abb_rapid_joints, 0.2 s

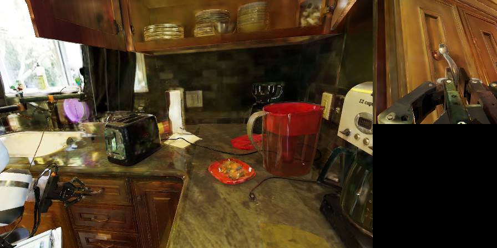R joints -32 -76 129 -126 -13 154 21, 204 472 80, 89 -5 -46, -45 -27 -85, 10. Camera 214 -393 606, 51 81 -29, 83 -55 -6
MoveAbsJ [-31.9,-75.7,128.5,-125.8,-13.5,154.3,21.0], vmax, fine, tool0;
g_MoveTo 10.4;

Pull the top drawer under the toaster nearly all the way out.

MoveAbsJ [-29.5,-72.4,129.7,-129.4,-13.0,153.3,21.1], vmax, fine, tool0;
g_MoveTo 0.0;
